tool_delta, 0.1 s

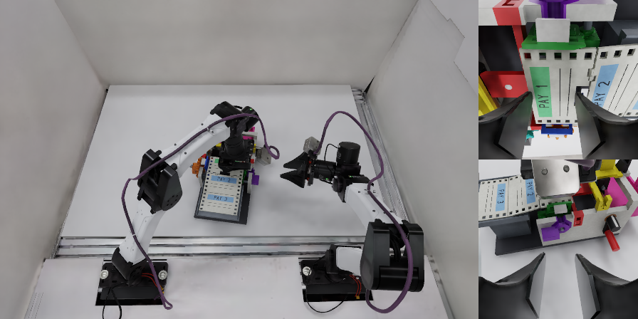R 144 785 447, -94 18 30, 30 1 95, 32. L -36 828 497, 12 99 -2, -14 0 -99, 50. Camera 946, 0 85 53, 100 0 0

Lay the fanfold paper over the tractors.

R500500500500500500501 L498498504500500499493
